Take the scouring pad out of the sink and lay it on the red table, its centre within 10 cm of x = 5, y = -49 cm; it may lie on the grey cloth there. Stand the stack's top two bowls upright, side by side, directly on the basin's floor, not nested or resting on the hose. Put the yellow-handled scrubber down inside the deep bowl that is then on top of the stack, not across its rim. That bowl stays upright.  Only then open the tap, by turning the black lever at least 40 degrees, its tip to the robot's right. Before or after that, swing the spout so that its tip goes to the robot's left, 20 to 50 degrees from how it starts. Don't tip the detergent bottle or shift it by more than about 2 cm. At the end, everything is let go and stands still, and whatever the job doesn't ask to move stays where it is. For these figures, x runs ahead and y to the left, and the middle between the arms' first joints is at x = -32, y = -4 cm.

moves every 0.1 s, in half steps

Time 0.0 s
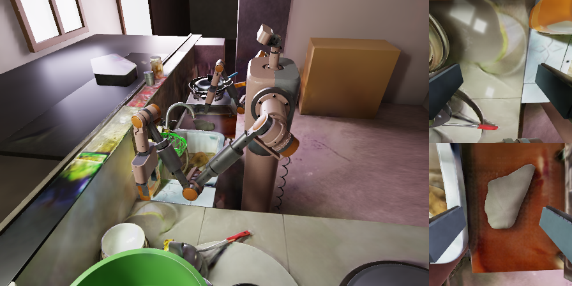C534 R490695640473596506518499598078e550694643 L438676437499600500517501598078e480671427

R487510484498494500500e500504490
R454530440494482503500e501510464
R423556382489468506500e504518431
R410574332485460508500e509522410
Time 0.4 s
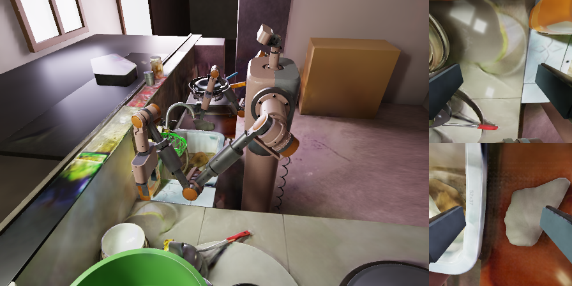C534 R479703624470595495502505600078e551697634 L438676437499600500517501598078e480671427

R418576308485458508500e512518403
R440562321487464508500e511512415
R467538378491478505500e508506444
R488514449496492503500e505502477
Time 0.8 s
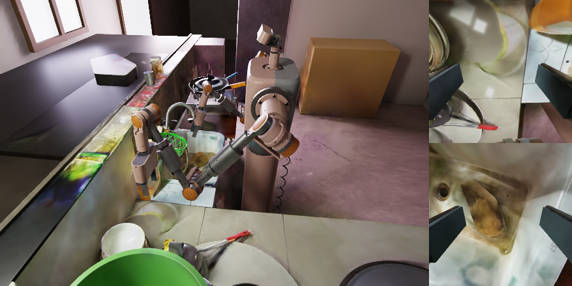C534 R469714593468593481480513597078e553699619 L438676437499600500517501598078e480671427

R495502493
R496498503
R498498502
R499498504
R497498505
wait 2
R495506493500496502500e502500500
R481528468501486504500e505502495
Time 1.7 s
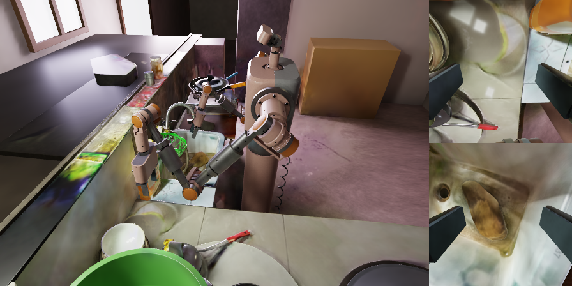C534 R467715592467592481478512597078e553699618 L438676437499600500517501598078e480671427

R467556440503472508500e508504489
R461584415505464509500e512504484
R464600398505460509500e513504482
R476608396505460509500e513504480
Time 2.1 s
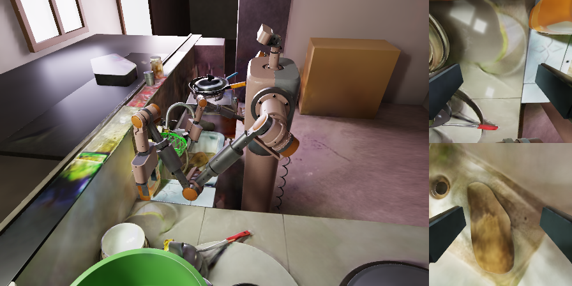C534 R459732575466591476453506588078e555700616 L438676437499600500517501598078e480671427

R488602405505464509500e513504482
R496586424505472507500e510504486
R501554451503482506500e507502491
R503522479502492502500e503500495
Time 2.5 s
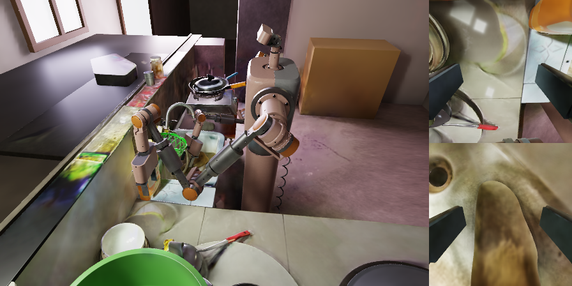C534 R459747562466590472438501578078e557701613 L438676437499600500517501598078e480671427

R501506496
hold
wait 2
R496510499
R493522497
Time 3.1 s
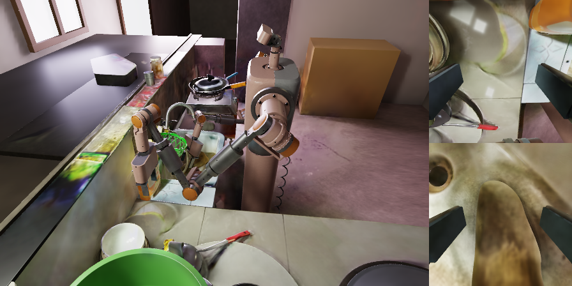C534 R458748562466590472438501578078e557701613 L438676437499600500517501598078e480671427

R493530497500502500500
R493530497
R493528497e493500517
R496518499e491498522
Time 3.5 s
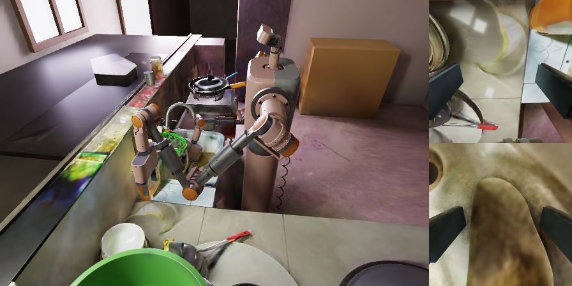C534 R457753560466590472438501578078e557701614 L438676437499600500517501598078e480671427

R496516501
R498520498
R498520498
R500510500500500500495
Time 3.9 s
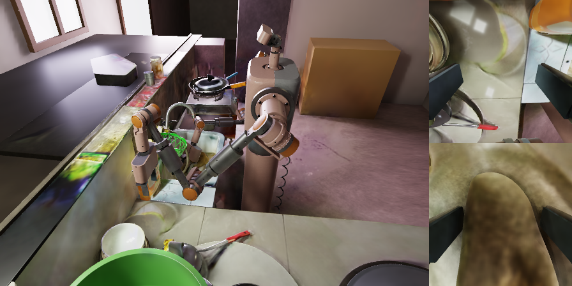C534 R456757561466590473438500579077e556701615 L438676437499600500517501598078e480671427

R500504500498500500495
R500502500498500500490
R500500500500500500490
R500500500500500500490
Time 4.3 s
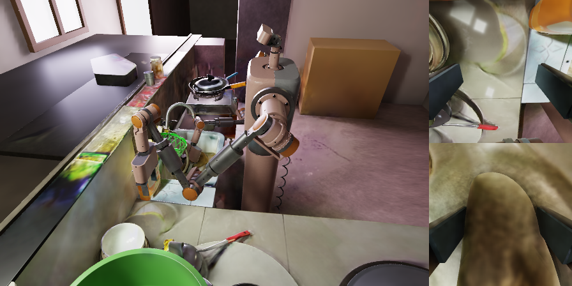C534 R456757560465590472438501578066e556701615 L438676437499600500517501598078e480671427

R500500500500500500490
R500500500500500500490
R500500500500500500495
R500500500500500500495
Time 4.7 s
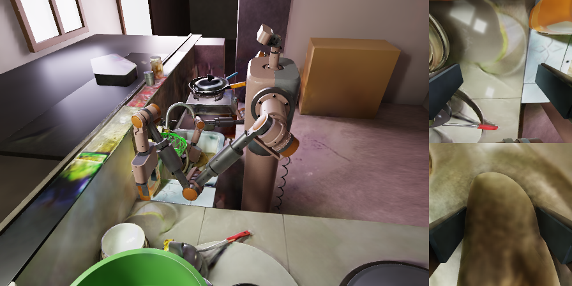C534 R456757560465590472438501578066e556701615 L438676437499600500517501598078e480671427

R500488500500500500495
R500476500500500500505
R500470500e486496516
R500470500e485496519
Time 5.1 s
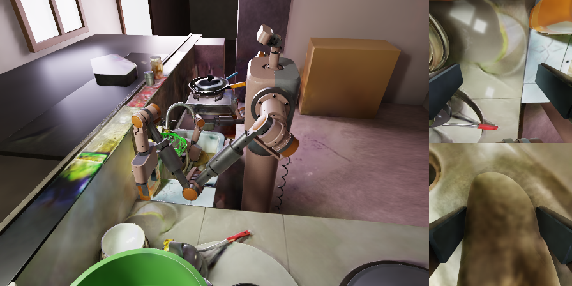C534 R457753560466590472438501579066e555700616 L438676437499600500517501598078e480671427

R496470503
R498472500
R498482500
R500494500
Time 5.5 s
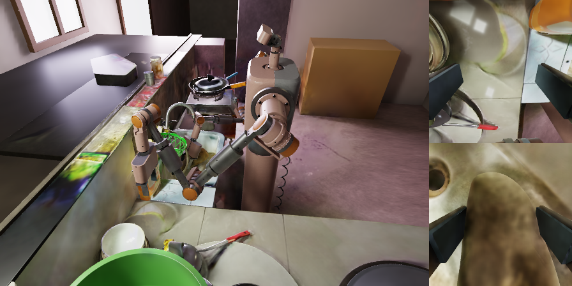C534 R456749560466590472438501578066e554700617 L438676437499600500517501598078e480671427

hold
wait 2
R497488505498506500500e500500498
R493456519494518499500e503500493
R490414542490532500500e507502491
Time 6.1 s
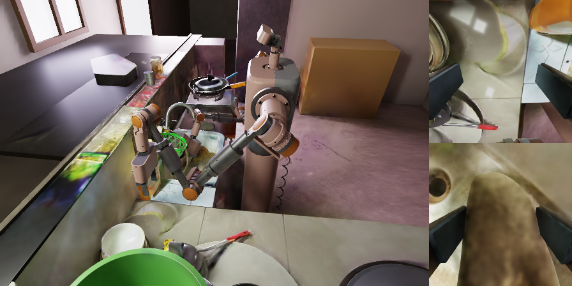C534 R455742564464589473446504584066e554700617 L438676437499600500517501598078e480671427

R492384570484548500500e512502488
R502370593482558501500e516502487
R515370611480564501500e516502487
R528382617480566501500e516502487
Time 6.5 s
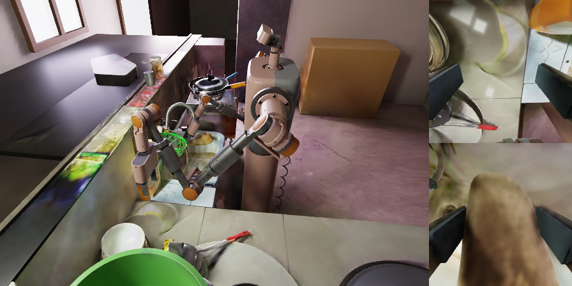C534 R457717583454586479486516598066e557700614 L438676437499600500517501598078e480671427

R537404612482560501500e515502490
R538428589486548500500e511502492
R527458557492530501500e507500495
R512484523498512500500e504500497
